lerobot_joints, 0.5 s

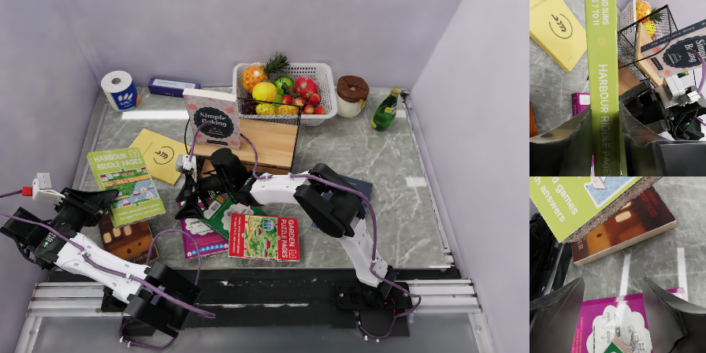R joints 54 127 80 26 -46 1, 226 217 111, -20 95 -23, 96 14 -25, 61. L joints 64 45 36 -40 73 -8, 204 363 224, 95 -23 -22, 3 -62 79, 23. Camera -185 2 969, 51 -2 -86, -1 -100 2
{"right_j1.pos": 54.4, "right_j2.pos": 126.6, "right_j3.pos": 79.7, "right_j4.pos": 26.0, "right_j5.pos": -46.2, "right_j6.pos": 0.5, "right_grip.pos": 68, "left_j1.pos": 64.1, "left_j2.pos": 44.5, "left_j3.pos": 36.0, "left_j4.pos": -39.9, "left_j5.pos": 72.8, "left_j6.pos": -7.9, "left_grip.pos": 25}

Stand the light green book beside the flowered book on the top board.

{"right_j1.pos": 50.1, "right_j2.pos": 113.7, "right_j3.pos": 62.2, "right_j4.pos": 34.4, "right_j5.pos": -48.3, "right_j6.pos": 12.1, "right_grip.pos": 69, "left_j1.pos": 51.3, "left_j2.pos": 36.2, "left_j3.pos": 34.4, "left_j4.pos": -15.7, "left_j5.pos": 73.6, "left_j6.pos": -33.4, "left_grip.pos": 0}
